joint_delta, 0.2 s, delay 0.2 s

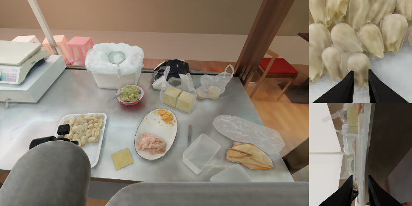R joints 49 4 49 -98 43 61 -81, 225 -285 6, 91 41 0, -1 0 -100, 20. L joints 22 35 25 -111 32 64 -3, 401 438 26, 41 11 -91, 23 -97 -1, 18. Torso joints 708. Base. Camera 65 61 681, 71 0 -71, 0 -100 0

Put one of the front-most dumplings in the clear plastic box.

R500500500500500500500501 L501501522464515540500498 B500500500
